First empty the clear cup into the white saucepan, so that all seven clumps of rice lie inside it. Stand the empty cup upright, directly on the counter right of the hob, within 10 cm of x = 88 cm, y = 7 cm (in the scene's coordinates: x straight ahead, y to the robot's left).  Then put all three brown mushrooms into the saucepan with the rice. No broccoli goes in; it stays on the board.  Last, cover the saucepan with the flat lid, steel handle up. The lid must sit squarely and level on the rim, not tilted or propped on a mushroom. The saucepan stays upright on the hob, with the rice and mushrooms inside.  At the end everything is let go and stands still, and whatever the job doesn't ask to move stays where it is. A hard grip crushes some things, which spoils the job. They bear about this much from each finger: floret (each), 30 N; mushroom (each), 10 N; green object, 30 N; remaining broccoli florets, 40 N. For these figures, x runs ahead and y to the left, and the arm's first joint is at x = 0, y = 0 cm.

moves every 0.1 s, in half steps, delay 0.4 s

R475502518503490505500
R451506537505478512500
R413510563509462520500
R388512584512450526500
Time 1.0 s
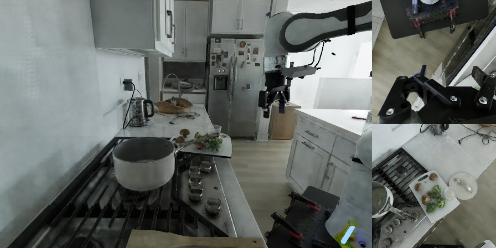C518 R587549424512599498414509449087e668479345

R371514595513442529500
R364512603511440530500
R360512605511438530500
R356510607511438530500
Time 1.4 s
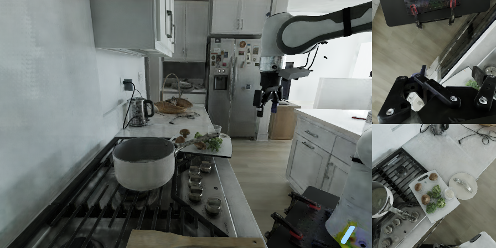C518 R580550429505600503420506441087e666478347

R355510605511438530500
R352510606513438532500
R373508592512446526500
R392506579510454522500
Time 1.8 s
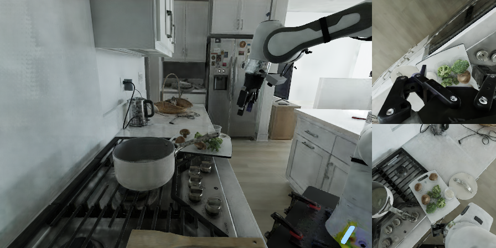C518 R561552444487599511440501420087e660473358

R430500553507470514500
R456494531504482508500
R476490516502490504500
R485486506500494503500
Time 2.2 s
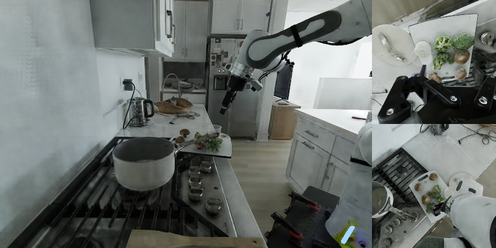C518 R542555457469594511465499406087e650471371

R489488504
R492490504
R495494503
R496498502
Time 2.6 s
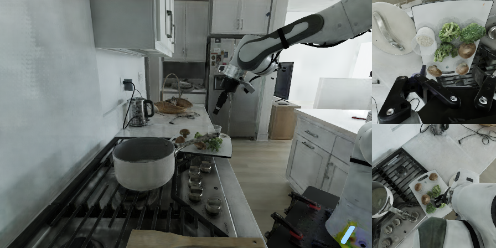C518 R536555462465593510473500404087e645470376

hold
hold
hold
R503500497
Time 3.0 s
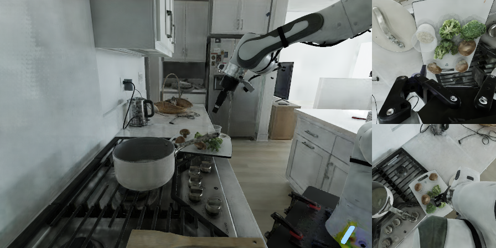C518 R535554463463592510474500403087e644470377

R504500498
R504498498
hold
hold
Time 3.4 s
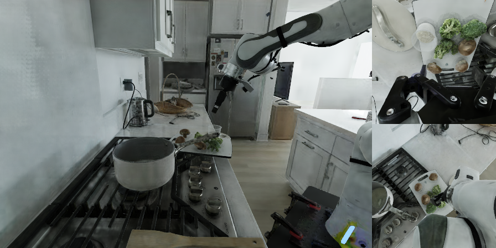C518 R534554463463593509475500403087e644470377

hold
R505516509504508508500
R509534523507514516500
R515564541514526527500
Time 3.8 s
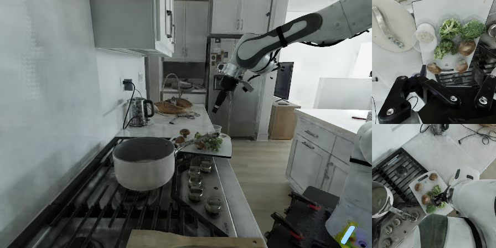C518 R535554463464593509475500403087e644470377

R523588553517534535500
R526598553519536537500
R526600550519534534500
R519584539516526524500
R514568533516520516500
